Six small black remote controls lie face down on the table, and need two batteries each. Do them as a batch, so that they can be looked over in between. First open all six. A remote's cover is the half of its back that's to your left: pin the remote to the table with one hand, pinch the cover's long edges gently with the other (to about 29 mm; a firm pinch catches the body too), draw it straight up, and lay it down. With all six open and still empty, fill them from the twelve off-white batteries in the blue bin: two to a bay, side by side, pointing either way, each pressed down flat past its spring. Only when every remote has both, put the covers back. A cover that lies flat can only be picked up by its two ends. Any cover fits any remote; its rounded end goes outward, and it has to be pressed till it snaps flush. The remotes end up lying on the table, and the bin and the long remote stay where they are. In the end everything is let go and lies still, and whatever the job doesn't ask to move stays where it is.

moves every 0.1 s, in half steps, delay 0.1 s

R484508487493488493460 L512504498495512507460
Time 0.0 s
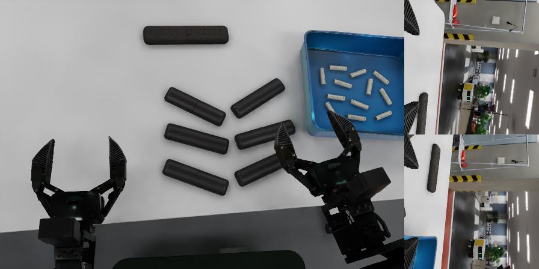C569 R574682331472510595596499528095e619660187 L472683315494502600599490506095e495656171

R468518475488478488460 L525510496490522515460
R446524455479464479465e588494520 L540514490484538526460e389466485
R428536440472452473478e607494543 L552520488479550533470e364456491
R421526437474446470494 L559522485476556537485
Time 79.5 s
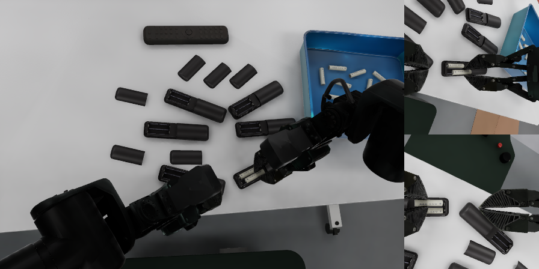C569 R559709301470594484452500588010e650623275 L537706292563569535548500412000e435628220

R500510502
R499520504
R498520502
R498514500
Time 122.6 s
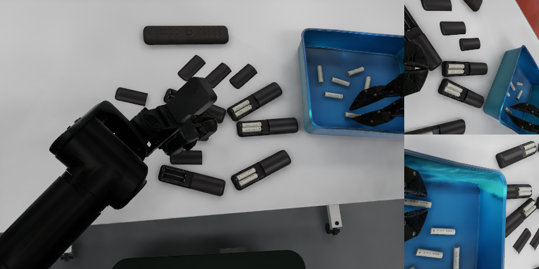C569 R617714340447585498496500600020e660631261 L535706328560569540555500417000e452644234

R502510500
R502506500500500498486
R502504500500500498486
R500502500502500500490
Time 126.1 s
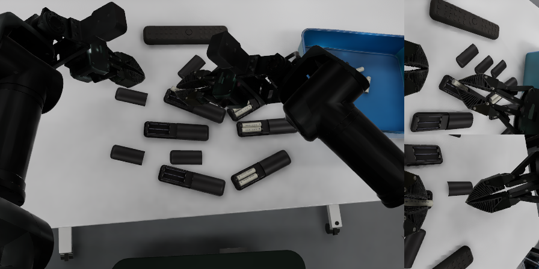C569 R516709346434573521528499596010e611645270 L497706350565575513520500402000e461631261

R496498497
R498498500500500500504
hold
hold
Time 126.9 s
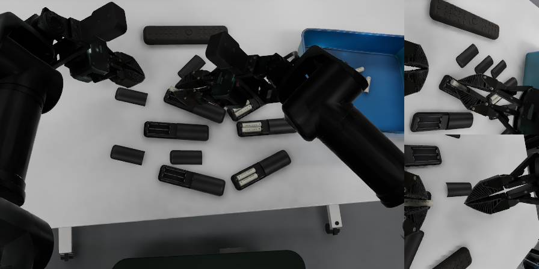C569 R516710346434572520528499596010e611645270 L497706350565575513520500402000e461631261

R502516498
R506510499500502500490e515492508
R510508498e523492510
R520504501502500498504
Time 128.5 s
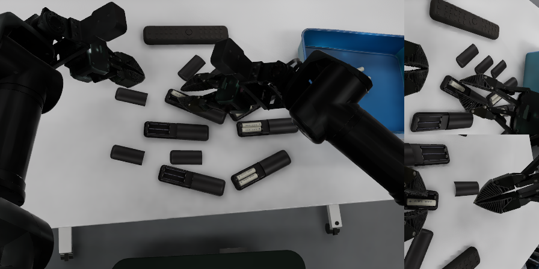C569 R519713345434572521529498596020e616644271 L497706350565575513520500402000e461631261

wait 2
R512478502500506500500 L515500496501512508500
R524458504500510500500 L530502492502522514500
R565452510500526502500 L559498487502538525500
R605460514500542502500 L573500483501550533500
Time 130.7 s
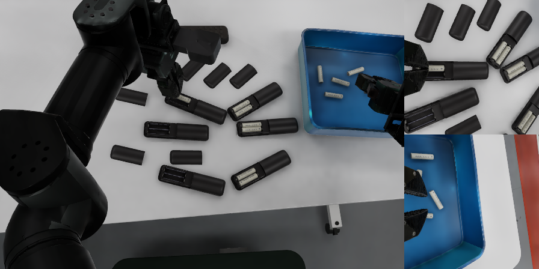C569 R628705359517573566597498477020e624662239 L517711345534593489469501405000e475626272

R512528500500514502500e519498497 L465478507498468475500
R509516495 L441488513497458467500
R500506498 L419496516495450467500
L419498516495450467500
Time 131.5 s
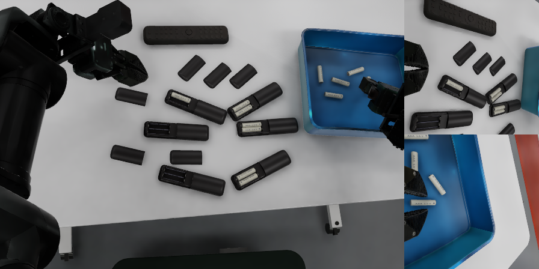C569 R630709359521573565596499471020e628662238 L498706350565575511516500401000e463630263

R496500499 L504500499
hold
L504500501
hold
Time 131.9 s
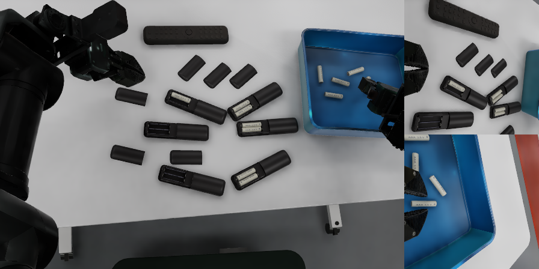C569 R630709359520573565596499471020e629662238 L497706350565575511518500402000e462630262

hold
hold
hold
hold
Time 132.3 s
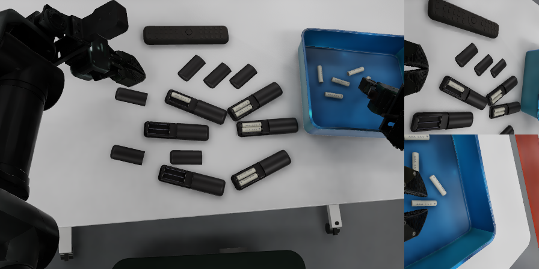C569 R630709359520573565596499471020e629662238 L498706350565575511518500402000e463630262

R500516500
R500534500500498500500
R498536498
R500524498e524494500
R500512502e526492502
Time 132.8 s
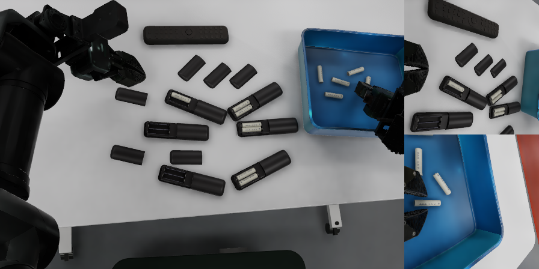C569 R630714359520573565596499472020e630662237 L498706350565575511518500402000e463630262

R504508499
R498504500500500500486
R498502500500500500486
R500502500500500500490e512496502
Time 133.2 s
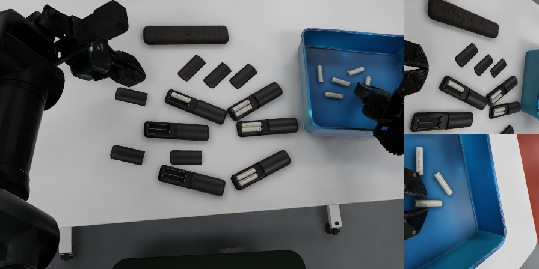C569 R630715359520573565596499472013e633661237 L498706350565575511518500402000e463630262

Re512496502
hold
hold
hold
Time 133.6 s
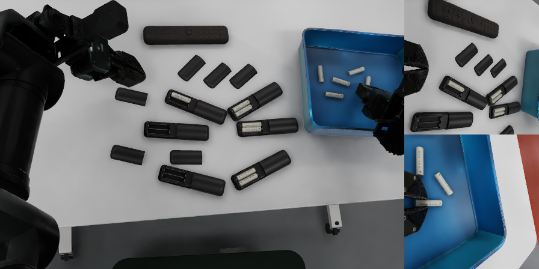C569 R630715359520573565596499472010e635660237 L498706350565575511518500402000e463630262

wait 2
R494474499
R492446499
R449424500500480500500
R408422496498462498500
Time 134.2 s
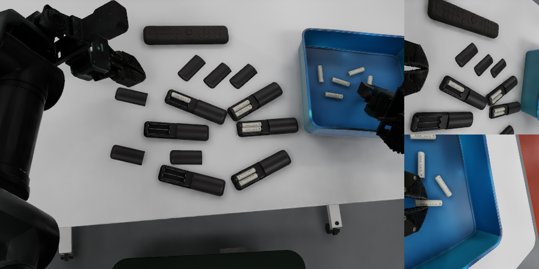C569 R627710357518574564597498475010e635660238 L498706350565575511518499402000e463630262

R384430492497454495500
R376438491497452495500e519476547
R372444488496450497500e522470556
R379448487497450495500
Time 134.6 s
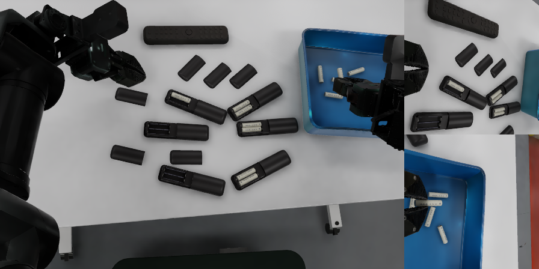C569 R603698354498577563600497507010e636657245 L498706350565575511518499402000e463630262

R370466488497450495500
R364482489496448497500
R367504485495450495500e507450572
R373514486495452493500e501444573
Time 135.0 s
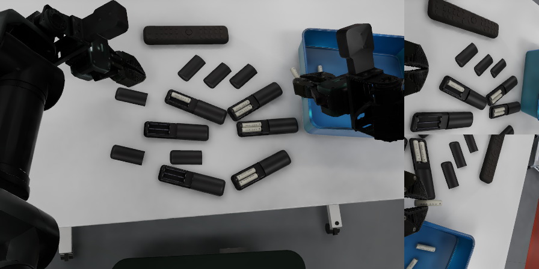C569 R572694349475580554588497547010e635649259 L498706350565575511518499402000e463630262

R373522482495450493500
R371520484497450495500
R367520485497450495500
R367520485497450495500
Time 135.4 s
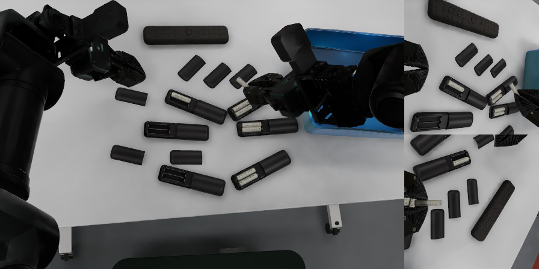C569 R546700345460584538566498575010e630639272 L498706350565575511518499402000e463630262

R373522486497452495500
R382526488497456495500
R420532492499466496500
R454536497499474496500
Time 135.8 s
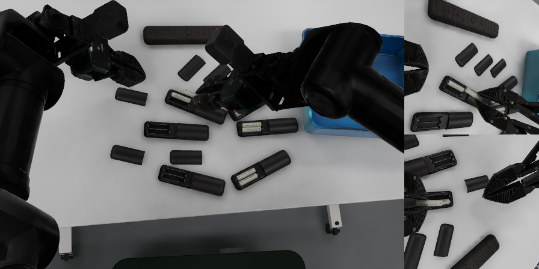C569 R524705341453585522543500591010e618631281 L498706350565575511518499402000e463630262

R488526502499486496500
R495506505
R497494506
R496494501
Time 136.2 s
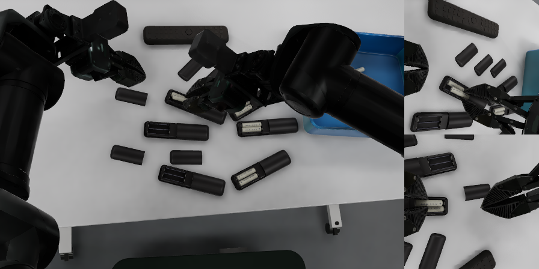C569 R521710341453587517535500594010e612628283 L498706350565575511518499402000e463630262

R496496499
R496496499
hold
hold
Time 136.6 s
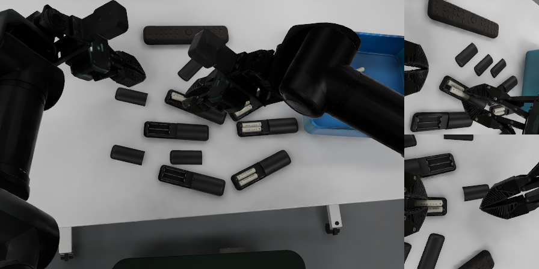C569 R521709341453586517534500594010e612628283 L498706350565575511518499402000e463630262

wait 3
R500510502
R500520502
R500522498
R499518494
R492510497
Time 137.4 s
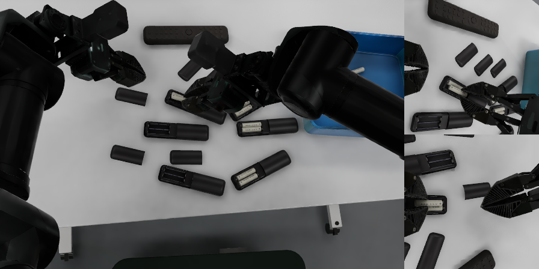C569 R521712342452586518534499594010e611629283 L498706350565575511518499402000e463630262

R488508500
R488506500
R492504501
R494502501500500500511
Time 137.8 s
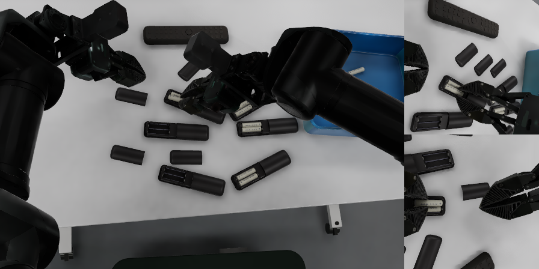C569 R519713342452586518534500594010e609629283 L498706350565575511518499402000e463630262

R492500501500500500511
R494500499500500500509
R496500499
Re501492504
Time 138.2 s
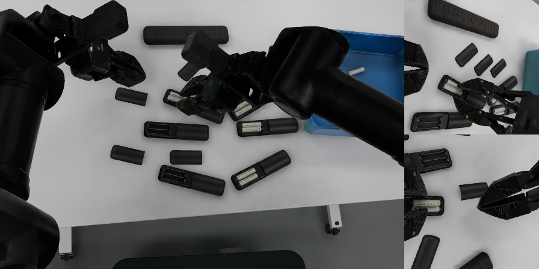C569 R518713342452586518534500594019e608628283 L498706350565575511518499402000e463630262

hold
hold
R504502503
R502504498
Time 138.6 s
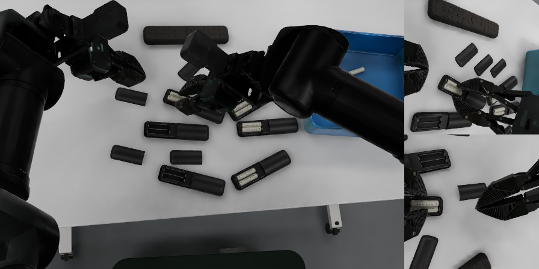C569 R518712342452586518534500594019e608628283 L498706350565575511518499402000e463630262

R502504498
hold
hold
hold
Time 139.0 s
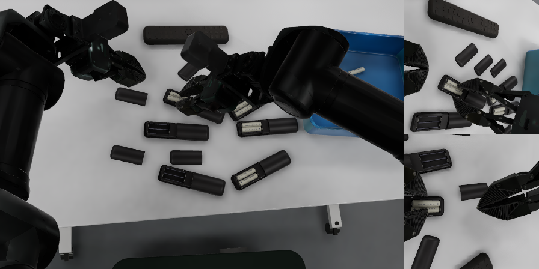C569 R518713342452586518534500594019e609628283 L498706350565575511518499402000e463630262

hold
R512478504500506500500 L515500492501510506500
R521456507502514500500 L530502487502522514500
R563450522504536503507 L556502476504538527500
R601458528504556503507 L571500471505546535500
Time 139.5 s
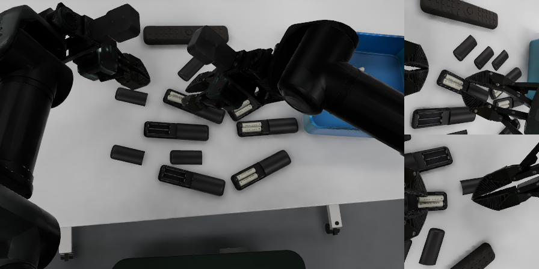C569 R522708344455586523543498590020e613629283 L501707348560580505507501400000e464630263

R629470530504566503505 L586500469505550535500
R620468525503566505500 L584504469503548533500
R620470525501566506500 L558508479502538525500
R619472527503566507500e526550447 L532508491503528519500
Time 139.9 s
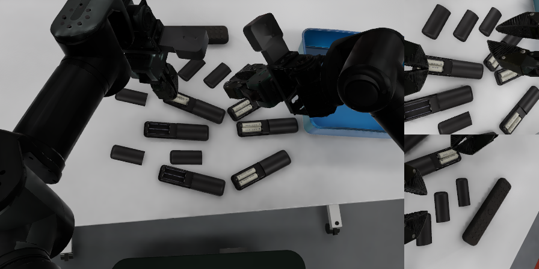C569 R551700352474584547583494556025e624641273 L518709341536593490471501404000e469628268

R621472529503568505500e523538455 L506512499500512510500
R625474528504568503500 L502514500
R625478530504566503500 L496518499
R619482527503566505500 L498518498
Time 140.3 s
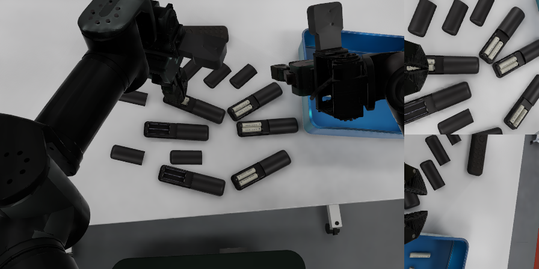C569 R578694359499582557599494510025e627648264 L518711341532594488466500406000e472627270

R619500529505568505500 L497520493
R617516528505566505500e503514480 L494524489
R618538524504566503500e500508490 L494520489
R623548527504568501500 L495514493
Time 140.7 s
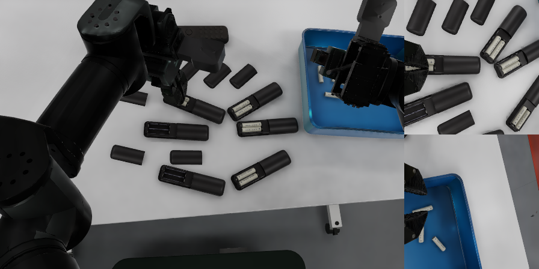C569 R603695366525580555592497461025e626651260 L518713341532594489466501406000e473628270

R616556524502564500500 L496502497
R608556523502560502500 L500490502
R570544517504546503500 L495478503499490494500
R535536510502532500500 L495468507500480486500
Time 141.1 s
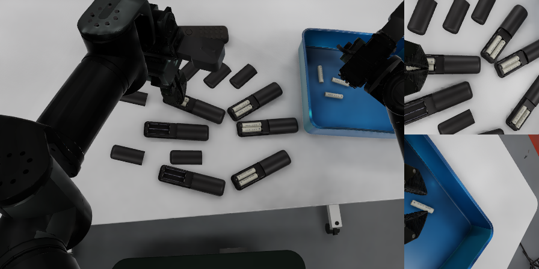C569 R624705370545579542571498429025e623651262 L518711341533594488467500405000e472628269

R505522505500514502500 L457476518500466476500
R497504506e508490511 L429488527499456467500
R497496506e517492507 L406498532495450467500
R501496504 L408500530495450467500
